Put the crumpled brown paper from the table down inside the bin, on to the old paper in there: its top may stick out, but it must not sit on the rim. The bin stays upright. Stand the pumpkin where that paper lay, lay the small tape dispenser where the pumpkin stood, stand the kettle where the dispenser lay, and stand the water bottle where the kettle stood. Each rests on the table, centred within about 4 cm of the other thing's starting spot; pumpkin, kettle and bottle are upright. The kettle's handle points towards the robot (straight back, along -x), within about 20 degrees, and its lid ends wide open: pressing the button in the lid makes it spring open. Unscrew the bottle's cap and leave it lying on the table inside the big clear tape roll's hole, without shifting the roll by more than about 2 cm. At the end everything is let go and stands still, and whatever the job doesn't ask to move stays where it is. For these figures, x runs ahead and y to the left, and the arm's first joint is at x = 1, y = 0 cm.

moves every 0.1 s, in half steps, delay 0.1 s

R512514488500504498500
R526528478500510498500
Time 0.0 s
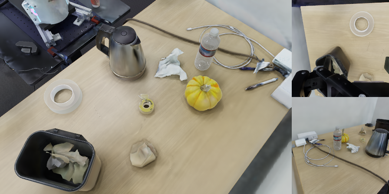C563 R425579346483596479569527567088e377518464

R558558452499524492500
R584586430498536487500
R607608414501552484500
R619618408503562482500
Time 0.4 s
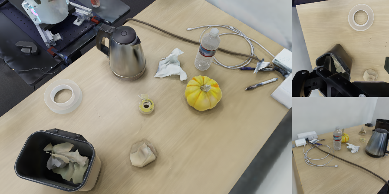C563 R431586340485596479577525559088e382516458

R624618401504570480500
R625612395504576478500
R624610391504582478500
R620608390504586478500
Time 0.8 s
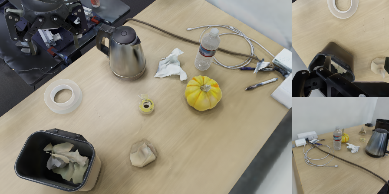C563 R448605328488598484594517529088e396514440

R620608388504588478500
R622608388506590479500
R622608388506588481500
R624608389508586481500
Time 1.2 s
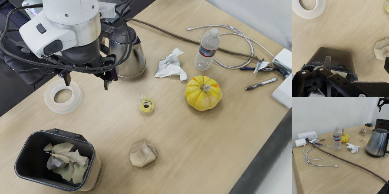C563 R464622314491599491599507486088e412519419

R626610389507582483500
R628612389507578485500
R625612393508568487500
R624612399508562489500
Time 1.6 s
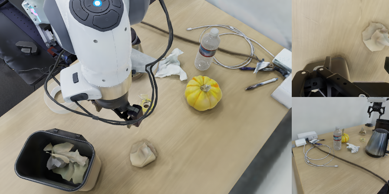C563 R480639300496600496585501448088e426533401

R600594419507546493500
R581576436505534495500
R554542459505520497500
R535512476503512496500
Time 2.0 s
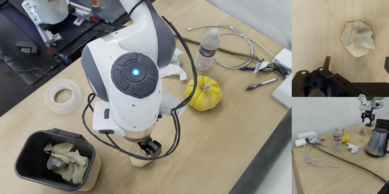C563 R492656289498600499572500430088e435550389

R521490488503508496500
R515482495503506496500
R510484500503506496500
R508488501503506496500
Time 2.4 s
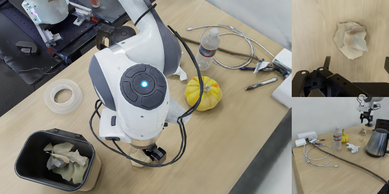C563 R495657287499600499570500429088e437555386

R506492501
R502496500
hold
hold
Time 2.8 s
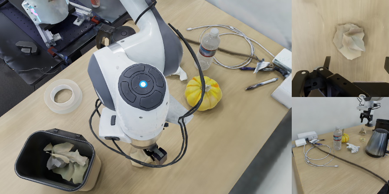C563 R495656287500600500569500427088e437555386

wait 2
R500518498
R497534495500498500500
R497566493500496500500
R498590491500494500500
R500606488498494500500
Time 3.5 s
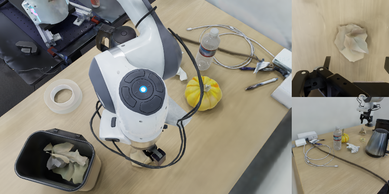C563 R495660288499600501568502427088e438557385

R502610488496494497500
R506590487496494497500
R506568487497494495500
R508536487497494495500
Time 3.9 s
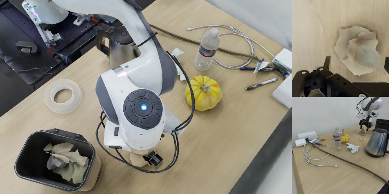C563 R494676288498600501568502427088e439563383

R508514487497494495500
R508500489499494496500
R508496491499494496500
R505498493499494496460
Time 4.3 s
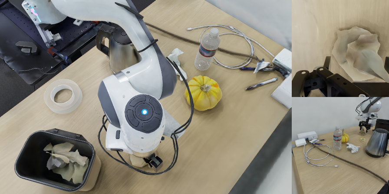C563 R494679287498600501568502427088e440566382

R503502494499494496460
R503504496499494496460
R503504496498496498460
R500504498500498498460
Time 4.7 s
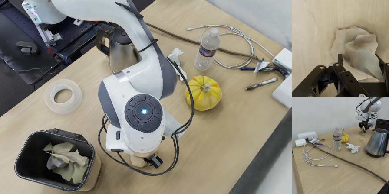C563 R495678286499600500570501428049e440566382

R500502500500498498460
R500502500500500498460
R500502500500500500460
R500502502500500500460
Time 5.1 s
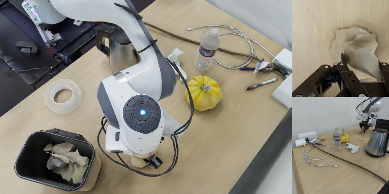C563 R495678286500600500570500429042e440566382

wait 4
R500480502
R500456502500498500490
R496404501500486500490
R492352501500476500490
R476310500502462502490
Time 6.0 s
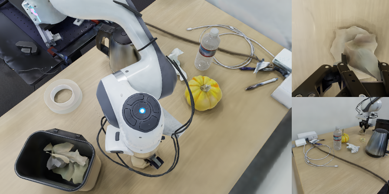C563 R496674285501600499573499432041e439564382

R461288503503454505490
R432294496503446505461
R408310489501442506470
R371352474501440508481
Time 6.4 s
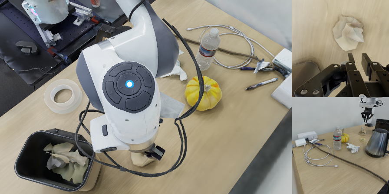C563 R493646283503600500587497451011e433553385

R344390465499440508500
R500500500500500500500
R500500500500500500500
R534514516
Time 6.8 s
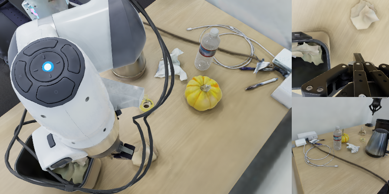C563 R478632278504600500596496471000e426546386

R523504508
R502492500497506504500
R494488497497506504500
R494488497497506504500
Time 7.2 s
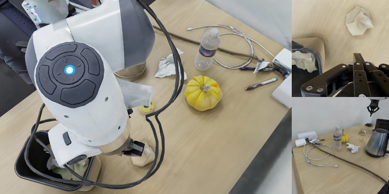C563 R482634279505600501596495472000e427547386

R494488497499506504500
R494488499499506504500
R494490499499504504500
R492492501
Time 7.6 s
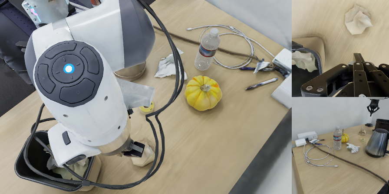C563 R483634279506600500595495470000e427547386

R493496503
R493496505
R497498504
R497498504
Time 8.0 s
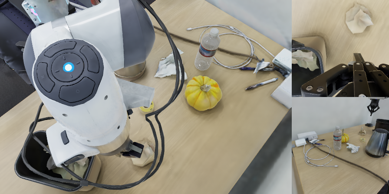C563 R482633279504600500595496469000e427547386

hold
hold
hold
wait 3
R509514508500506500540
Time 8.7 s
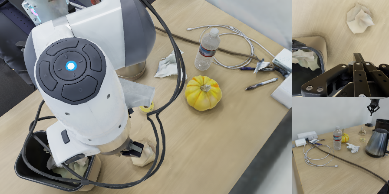C563 R482633279504600500595497469000e427547386

R520526514500514502540
R540556526501536504540
R559582533503556507540
R571604535501568508540
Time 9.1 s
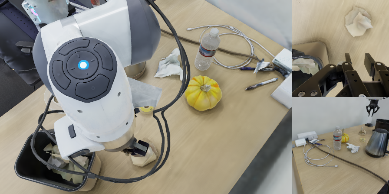C563 R484635282502600501591499459036e429547387

R576618530499574508540
R560608517497560506532
R542592506498544502519
R521558494498524498506
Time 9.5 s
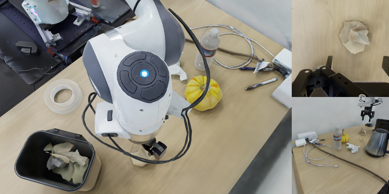C563 R494650289497600502572504431085e436552387

R511530486499512496500
R509514483497506493500
R511508484497504493500
R515508486499504494500
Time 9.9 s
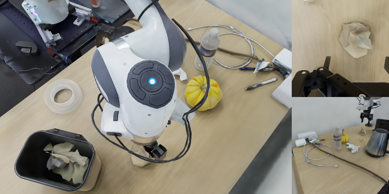C563 R494654289495600502567505426088e438555387

R514510488499504494500
R514510490499502494500
R512512492
R509510496
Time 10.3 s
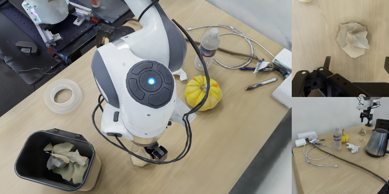C563 R495654288497600501566503425088e438555387

R505506497
hold
hold
hold
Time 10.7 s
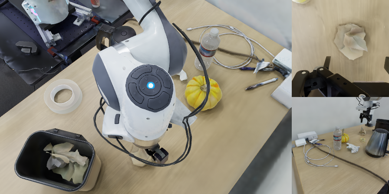C563 R496656288498600501566502425088e438556386

hold
hold
hold
hold
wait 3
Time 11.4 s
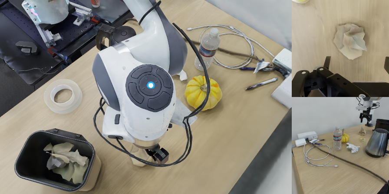C563 R496655287498600501566502425088e438556386

R498516502
R496534499
R496568499
R496596497
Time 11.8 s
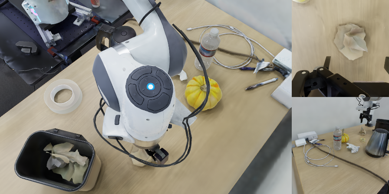C563 R496657288498600501566502425088e439557386

R499614496
R500618498
R500598498
R502574498
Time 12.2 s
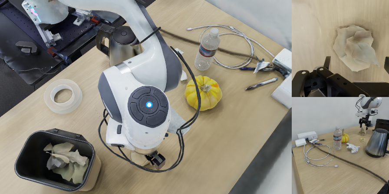C563 R495673288497600502566503425088e440563383

R507540497
R509514496
R509500496
R509496496
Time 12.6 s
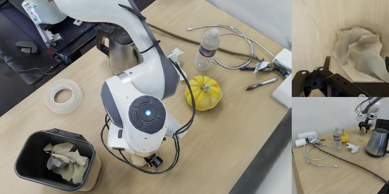C563 R495680288497600502566503425088e441567382

R509498498500500498460
R507500497500500498460
R504502499500500498460
R502504500500500498460
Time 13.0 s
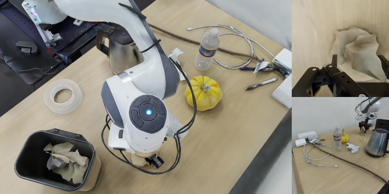C563 R496679287498600501566502425060e441567382

R500504500500500500460
R500504500500500500460
R500504500500500500460
R500504500500500500460
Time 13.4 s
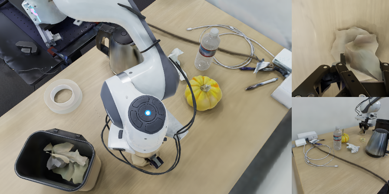C563 R496679287498600501566502425045e441567382

R500504500
R500504500
R500504500
R500504500
R502504500
R502504500
R502504500
R500504500
R500504500
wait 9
R500474500
R500450500500498500490
R496394499500484500490
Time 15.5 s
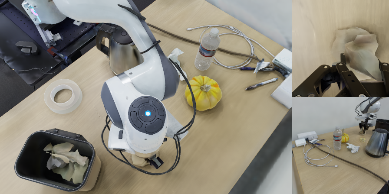C563 R496680287498600501566502425044e441567382

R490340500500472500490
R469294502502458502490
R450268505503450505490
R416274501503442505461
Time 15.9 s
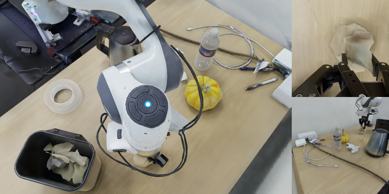C563 R497664285500600500576500436036e439562383

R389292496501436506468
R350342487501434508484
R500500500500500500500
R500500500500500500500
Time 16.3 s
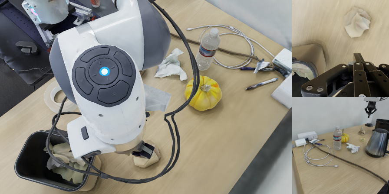C563 R485636280502600500592498461000e431550386

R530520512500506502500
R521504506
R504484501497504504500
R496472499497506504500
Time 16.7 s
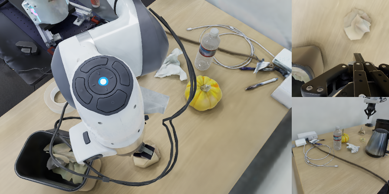C563 R488641281503600501593498462000e431551385

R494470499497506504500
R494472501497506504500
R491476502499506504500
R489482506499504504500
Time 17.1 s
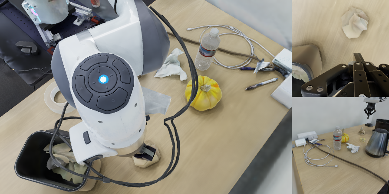C563 R488640280504600500592496461000e431551384

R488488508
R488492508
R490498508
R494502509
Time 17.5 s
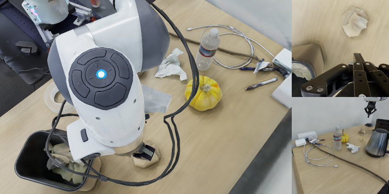C563 R488637280503600500591497459000e431551385

R495504507
R497504506
hold
hold
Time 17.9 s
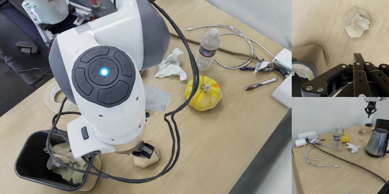C563 R487638281502600500591499459000e431550385

hold
R503500496
R503500494
R503500496
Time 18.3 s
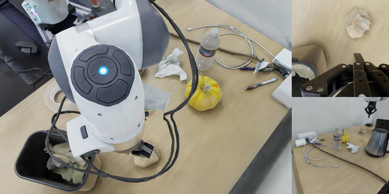C563 R487638281502600500591499459000e430549386

hold
hold
hold
hold
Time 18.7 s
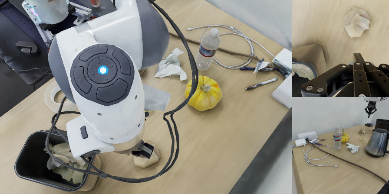C563 R487638281502600500591498459000e431549386

R517518509502514502540
R533536520502526502540
R557564535503558505540
R574588542503582507540
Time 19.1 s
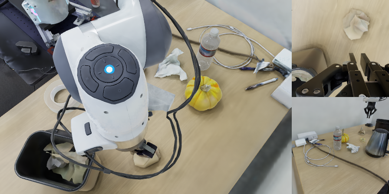C563 R489639283501600500587499451022e432550386

R571598535503580507540
R561598523501566504540
R539568507500540500532
R521538494501522496519
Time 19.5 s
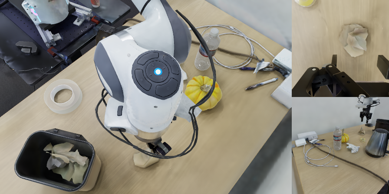C563 R498652290496600501564503423076e438554388

R512514488503512494506
R510502488503508494500
R514500490503504492500
R516502493503504492500
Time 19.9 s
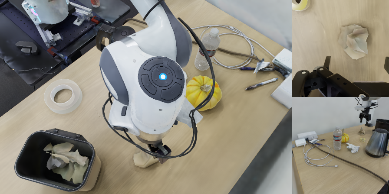C563 R498655290495600500559503419088e440556388

R513504494503502494500
R509506496
R505508497
R502506498
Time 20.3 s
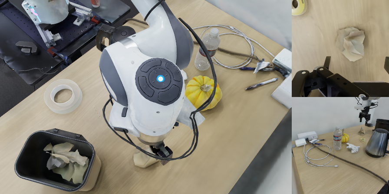C563 R500655289498600500558501418088e440557387

hold
hold
R498496502
R496496501
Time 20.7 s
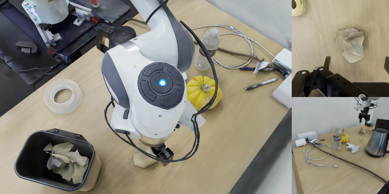C563 R500655289498600501558502418088e440558387

R496498501
R498498502
R497498504
R499498504
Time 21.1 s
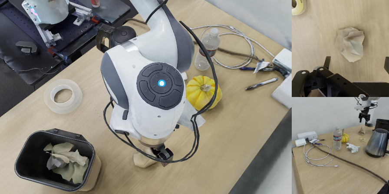C563 R500655288498600501558502419088e440558386

R499498504
R499498504
R502520502
R504542501
R504580499500498498500
R507612497499496496500
R507630493497496495500
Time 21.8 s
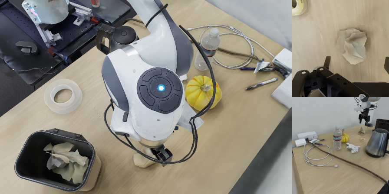C563 R500660289498600502559503419088e441560386

R507634493
R507606493
R507576493
R510540492
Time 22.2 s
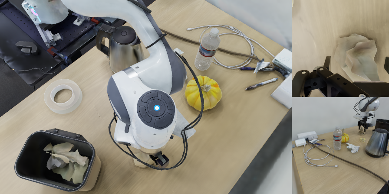C563 R499678289498600502560503420088e443567383

R512514490
R514502488
R514502490
R510504492
